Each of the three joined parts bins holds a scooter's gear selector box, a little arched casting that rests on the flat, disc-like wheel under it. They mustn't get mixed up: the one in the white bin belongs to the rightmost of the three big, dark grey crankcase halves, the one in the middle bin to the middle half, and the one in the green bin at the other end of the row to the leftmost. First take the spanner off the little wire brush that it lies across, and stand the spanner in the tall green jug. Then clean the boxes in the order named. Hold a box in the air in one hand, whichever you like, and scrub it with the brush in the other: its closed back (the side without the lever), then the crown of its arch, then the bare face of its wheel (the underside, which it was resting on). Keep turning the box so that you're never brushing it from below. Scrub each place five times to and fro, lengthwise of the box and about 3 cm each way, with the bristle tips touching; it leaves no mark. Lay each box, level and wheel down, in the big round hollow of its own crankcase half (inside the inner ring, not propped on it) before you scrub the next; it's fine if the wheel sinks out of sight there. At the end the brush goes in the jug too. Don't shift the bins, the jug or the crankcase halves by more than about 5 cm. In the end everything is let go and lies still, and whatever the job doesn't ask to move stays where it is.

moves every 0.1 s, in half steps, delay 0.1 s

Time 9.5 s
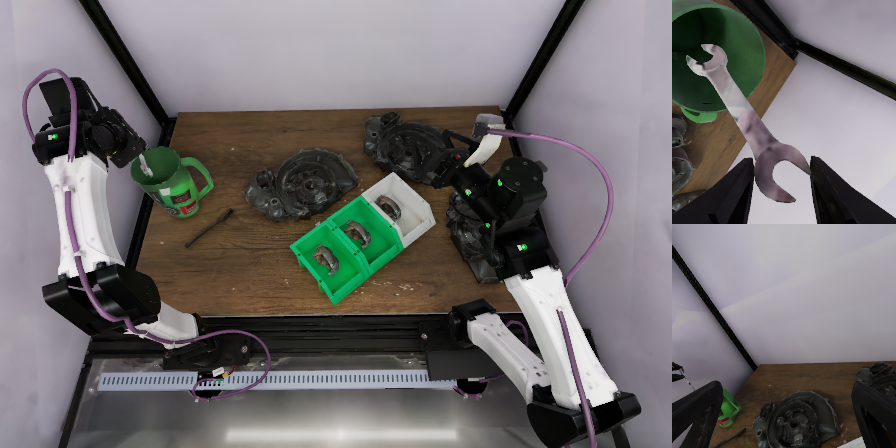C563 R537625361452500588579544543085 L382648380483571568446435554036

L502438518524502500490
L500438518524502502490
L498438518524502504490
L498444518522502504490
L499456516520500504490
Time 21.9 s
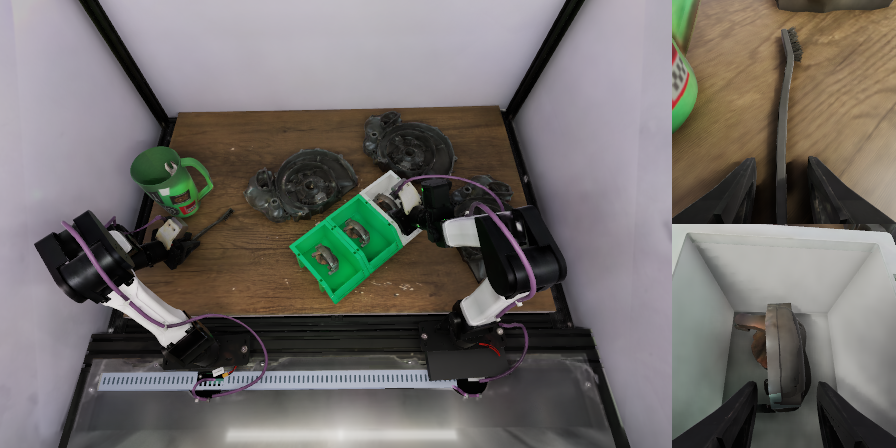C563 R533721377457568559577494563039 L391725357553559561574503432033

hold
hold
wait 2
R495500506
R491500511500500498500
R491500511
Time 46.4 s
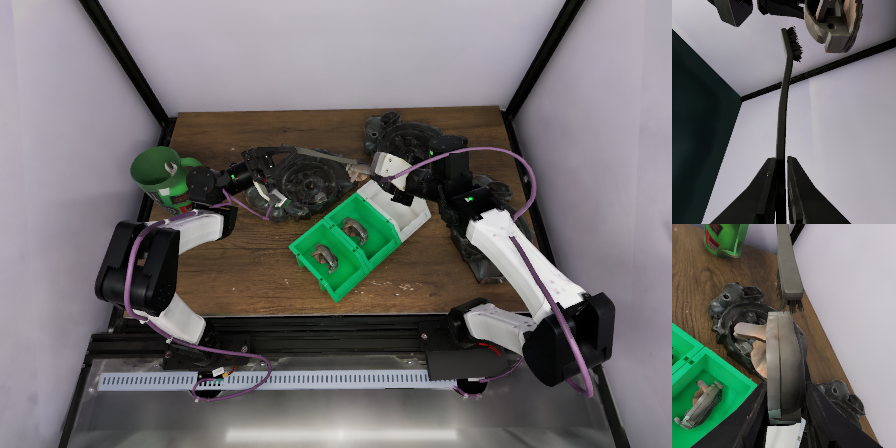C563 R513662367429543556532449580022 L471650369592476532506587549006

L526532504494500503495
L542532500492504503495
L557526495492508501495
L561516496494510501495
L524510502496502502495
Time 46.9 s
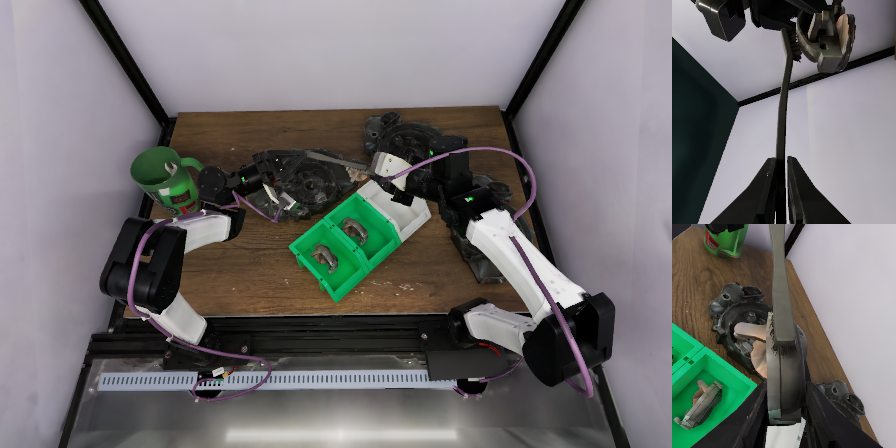C563 R513662367429544556532449580022 L479653368593477528508588547006

L487512509496496502495
L457516512496490502495
L441516513496486502495
L474516502496494502495
L511514489496502502495
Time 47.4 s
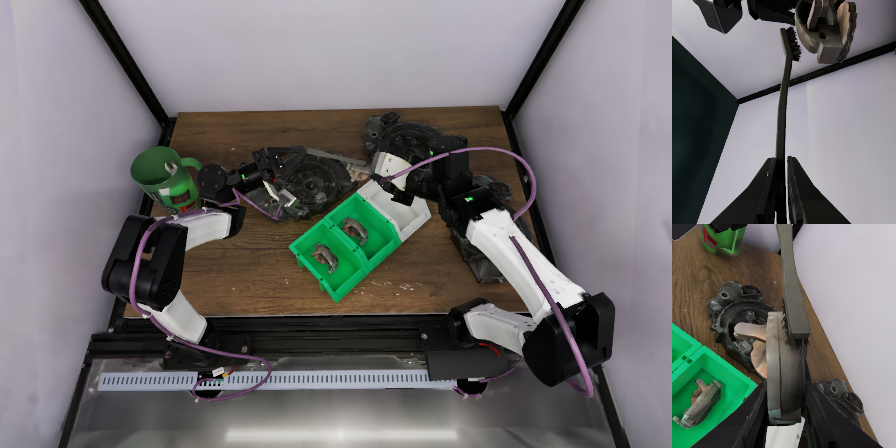C563 R513662368430544556532449580022 L474653370591476533506588547006

L544510482496510502495
L558510481496512502495
L527510488496506502495
L488512503496498502495
L457516512496490502495
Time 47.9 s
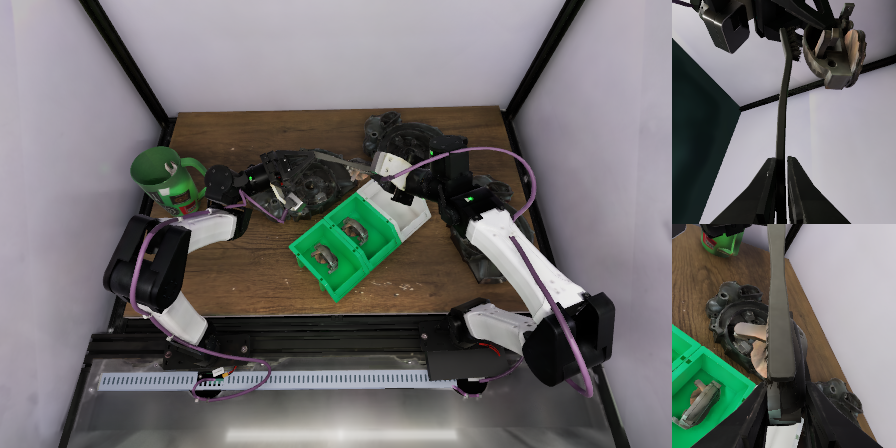C563 R513662368430543557532449579022 L480652367593476527509588547006

L443518513496486502495
L476516500496496502495
L513514489496504502495
L542512484496510502495
L556510483496514502495
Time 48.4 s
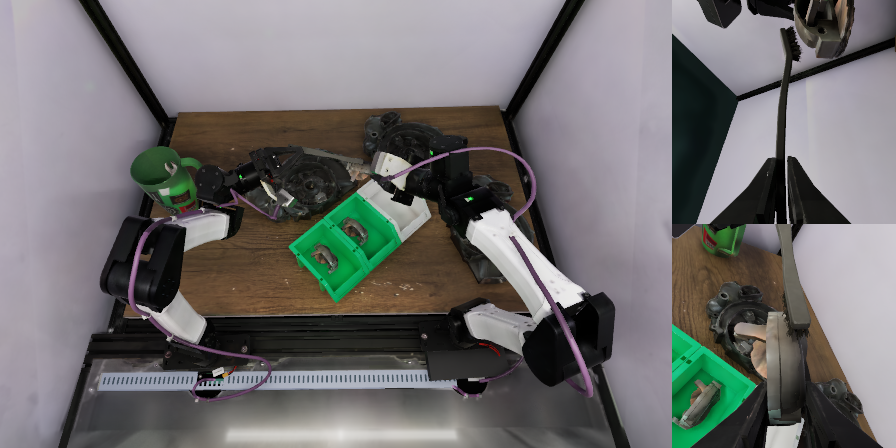C563 R513662367430543556532449580022 L475653370592476532506588547006

L527512490496506502495
L490514503496498504495
L457518510496490504495
L443518511496486502495
L476516498496494502495
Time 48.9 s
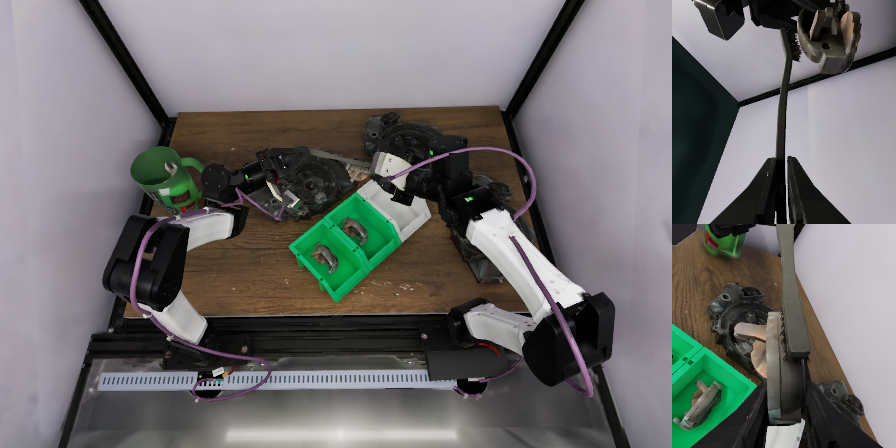C563 R513662367429543556532449580022 L476652370592476531507588547006

L511514489498502502495
L542510482498510502495
L556508481498514502495
L529510487498508504495
L494516497496502504495
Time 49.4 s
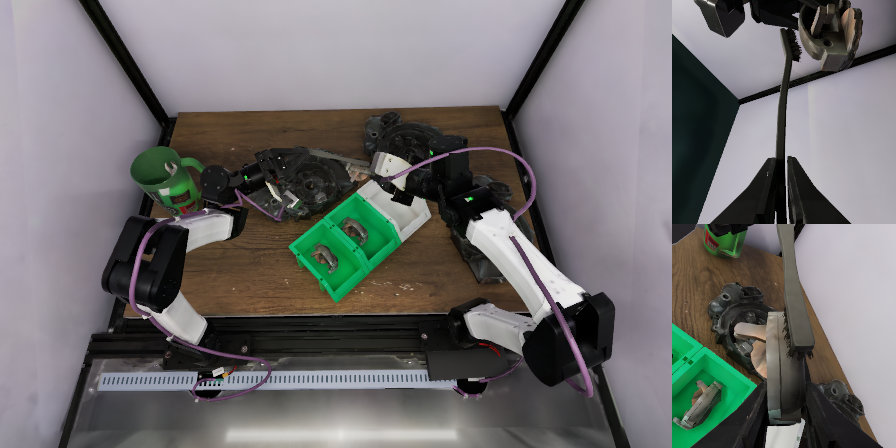C563 R513662367429543556532449580022 L480652368593476529509588547006

L461520506496494504495
L445520507496490504495
L478518496496498504495
L516512483498506502495
L547508474498514502495
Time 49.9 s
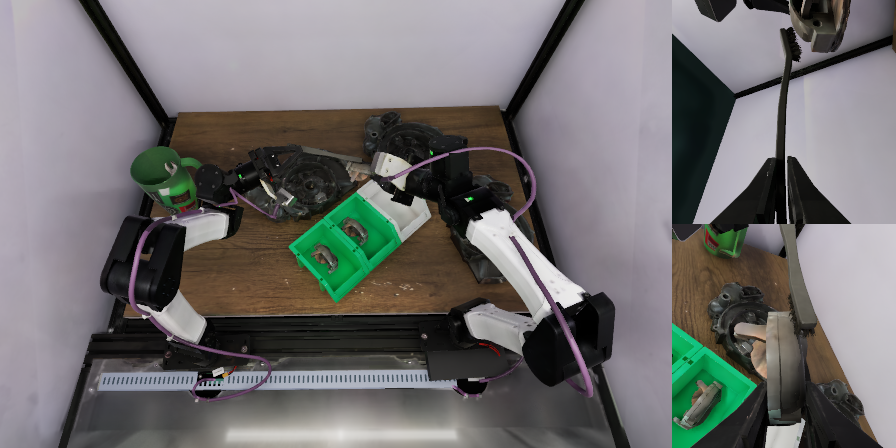C563 R513662367429543556532449580022 L474653371591476534505588546006

L559506475498516502495
L532510481498510504495
L494514495498502504495
L461520504496494504495
L445520505496490504495
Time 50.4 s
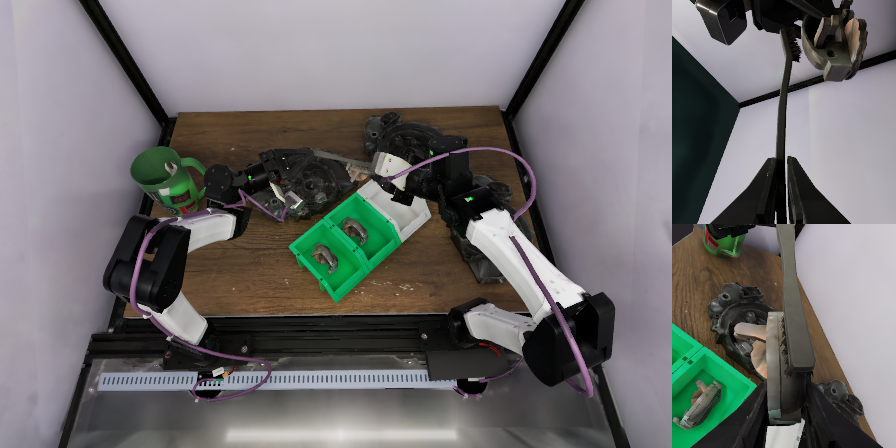C563 R513662367429543556532449580022 L478652369592476531507588547006

L453508492496496504495
R500500498 L464490477
R500498498508494497490 L472472473488506503495
R500496498518490496490 L476464474476508502495
R502486498551482491490 L486464495444512501495
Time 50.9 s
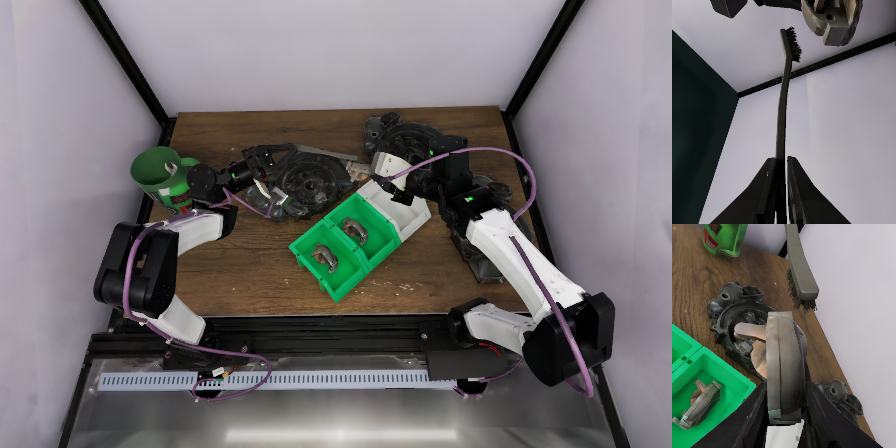C563 R513662367429543556531447579022 L470648369591477534505589546006

R503480494580472485490 L496466518414516500495
R509482493602472481490 L508472539389514502495
R511478493617472477490 L514490545371512502495
R511468495625478475490 L516516544361508505495
R511458493631482474490 L516534540355504509495
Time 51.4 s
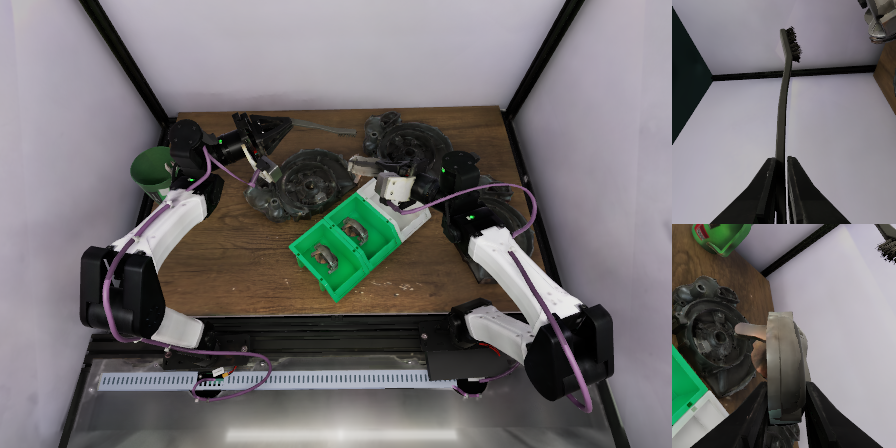C563 R514659366424521561516414549022 L470633375592490537508599508006

R513450489635488472490 L519556534356500513495
R515448487637494471490 L521576530356496517495
R517458486629502472490 L523594510369496522495
R520466484619508473490 L525596492385496527495
R520472484598510479490 L523596468409502528495
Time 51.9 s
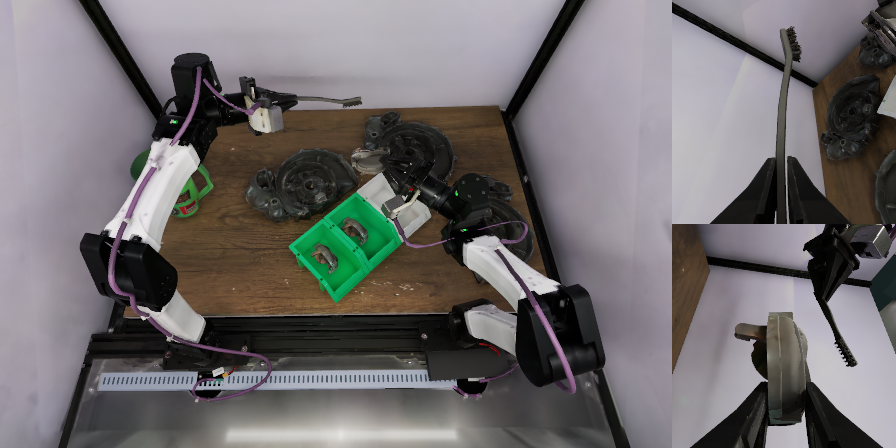C563 R516652364418483555499405469022 L474631387590524536502580441006

R520476484582512486490 L522588456427504527495
R517490490551512493490 L513576447450506517495
R514506495524510498490 L509558449467506511495
R512518503504510500490 L506540458480506504495
R513528511494510501490 L505524466488506501495
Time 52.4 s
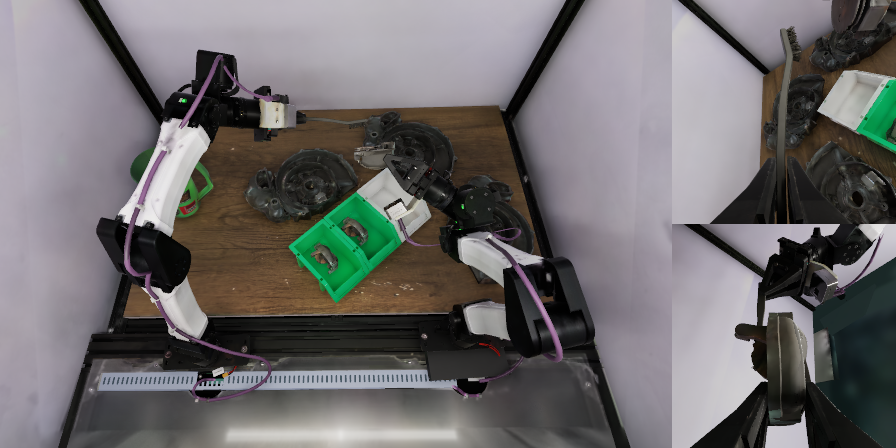C563 R517645361417466545494425434022 L476642384586543527495559420006

R512538517488512501490 L507506471494506499495
R512540519484512501490 L509498473496506498495
R512538521484510501490 L509496473498508498495
R512524521486510503490 L509496471498508496495
R508514521490508503490 L506494474498508496495
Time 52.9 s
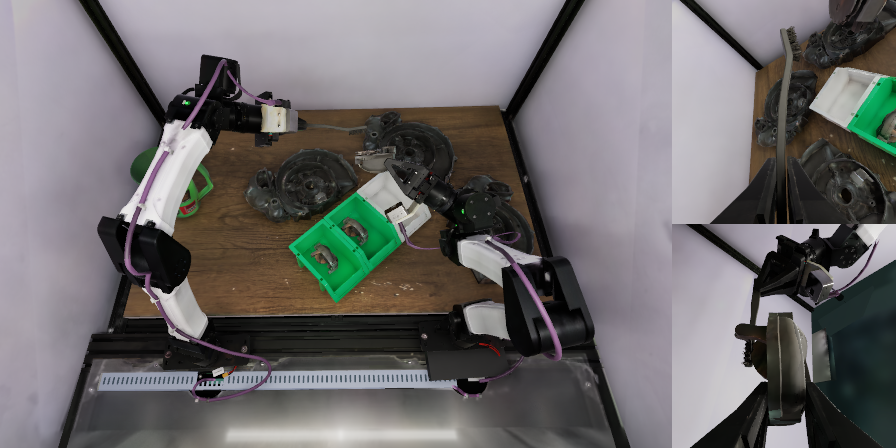C563 R518648361418468548492424436022 L476644383586545526494558419006

R505510513492506501490 L506496480498506496495
R501504506 L505494490498506496495
L505500494
R498498496 L504502496
R499496494
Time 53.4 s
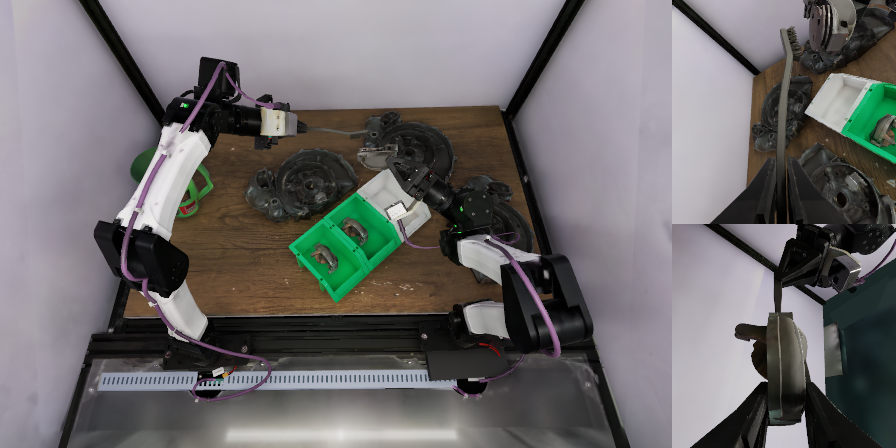C563 R519650364420470552491420440022 L477642380587543523493558419006

R499494492 L502504502
R499492492 L500504504
R499494494 L500504504
R499494494 L500504504
R499496494 L500504504
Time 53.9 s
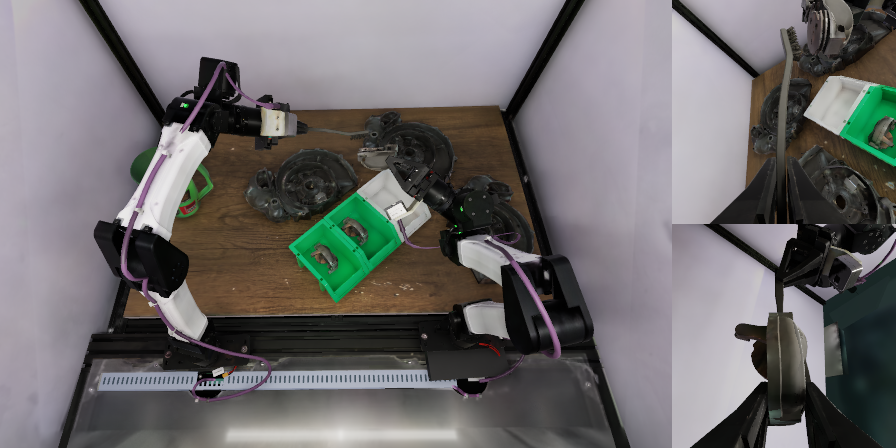C563 R519650363420470552491421440022 L477642380587543523493557418006

R498496496 L500504504
R498496496 L500504504
R498498496 L500502504
R498498496 L500502504
R498498498 L500502504
L500502504
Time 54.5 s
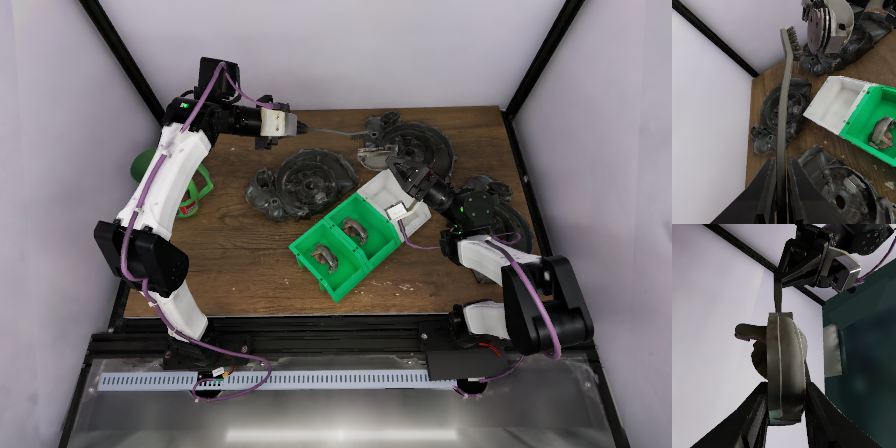C563 R519650363420470551491421439022 L477642380587543523493557418006

L500502504
hold
hold
hold
hold
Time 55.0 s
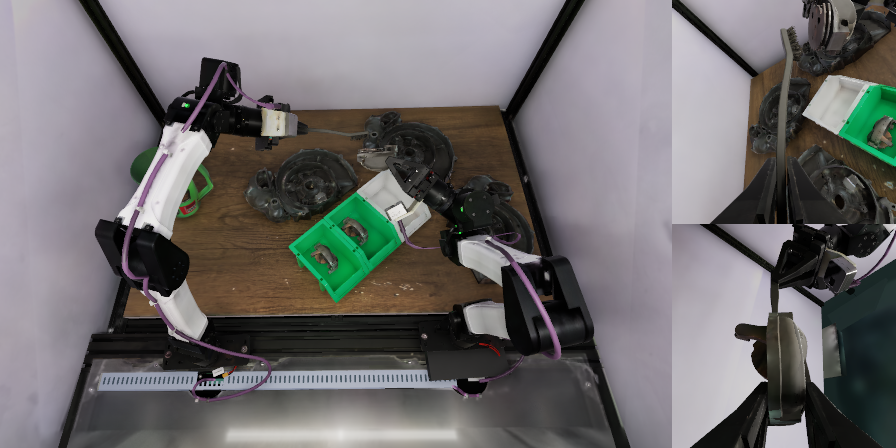C563 R518650363420470551491421439022 L477643380587543522493557418006

hold
hold
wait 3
L497500486498496498495
L497500472496496496495
L497504468
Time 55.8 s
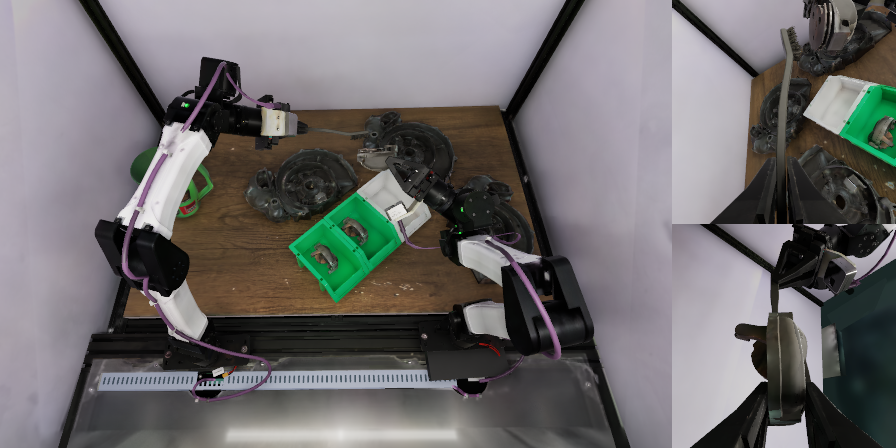C563 R519650363420469551491421439022 L477644380587544522493556417006

L499496468502498496495
L501488472506500497495
L502494474506502497495
L502500478
L502502478
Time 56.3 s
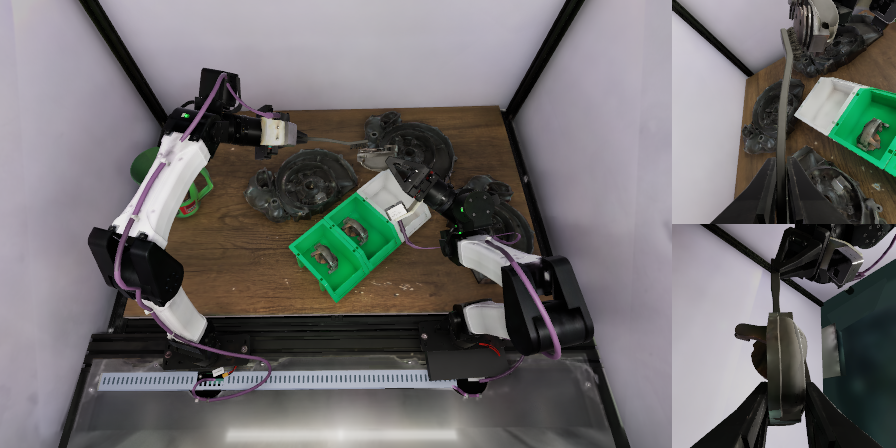C563 R518650363419470551491421439022 L477646376587544522493555417006

L520496482504504498495
L540492486502506498495
L557488489500510498495
L567486492500512498495
L533498493498506500495
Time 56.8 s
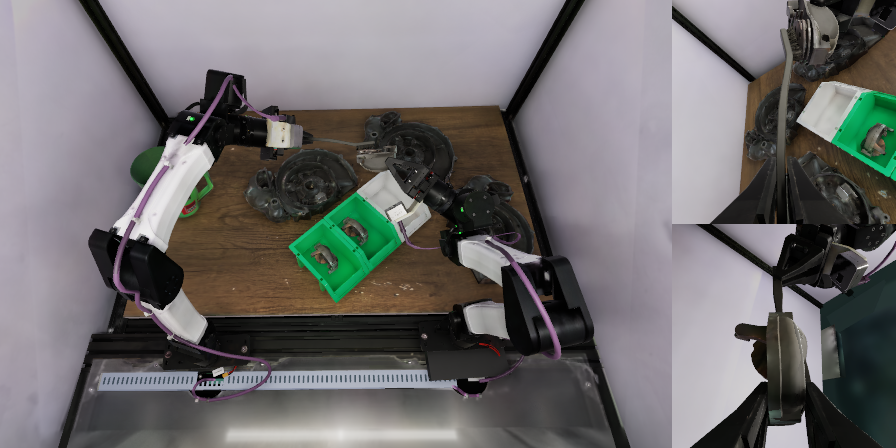C563 R518650362419470550491421439022 L483643374589542520491559420006

L489512491
L457518486494494501495
L443522483492492501495
L469514483494496501495
L507500485
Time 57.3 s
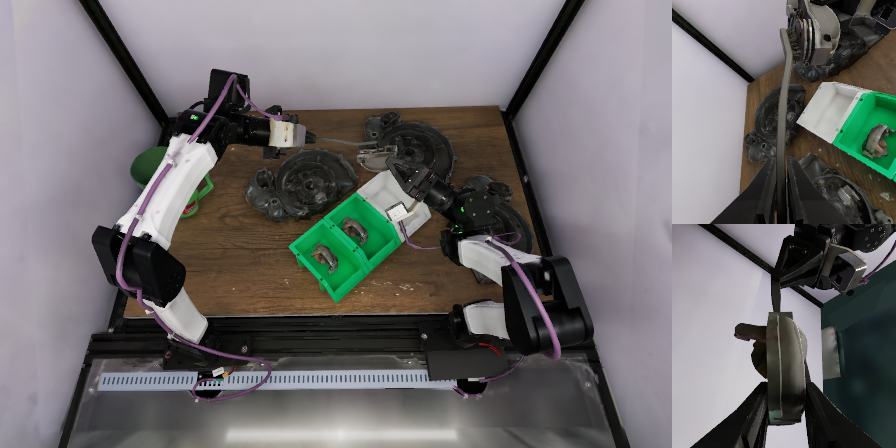C563 R519650363419470551491421439022 L479646375588543522493557418006

L543490486498508498495
L559486489500510498495
L533492489498508498495
L493508489496502500495
L457518488494496499495
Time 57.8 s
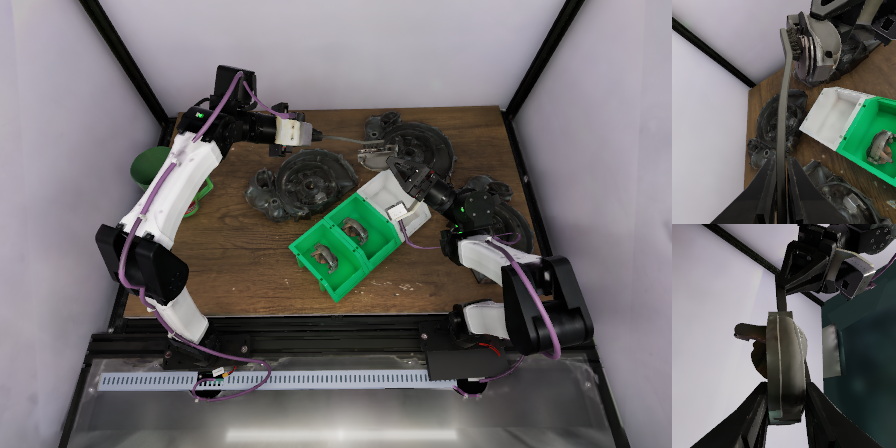C563 R519650363420470551491421439022 L485643375589542520490559420006

L443520483492492499495
L469512483494496499495
L510496483496502500495
L543486486500510498495
L559484489500512498495
